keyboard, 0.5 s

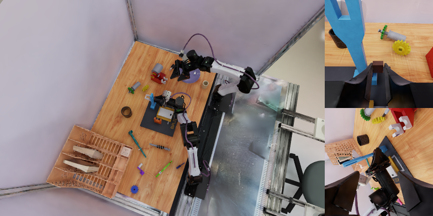R 87 1154 575, -80 59 -4, 58 79 19, 84. L -50 1269 466, -95 -2 32, 32 0 95, 20. Camera 1349, 0 95 30, 100 0 0

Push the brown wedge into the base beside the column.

L> x20
